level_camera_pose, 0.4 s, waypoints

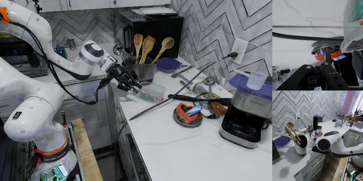R 6 484 706, 76 54 -37, 53 -18 83, 35. Camera 574, 0 57 82, 100 1 0
R502621427576554463553482583035

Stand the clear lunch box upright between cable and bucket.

R502619429578552465551479584035
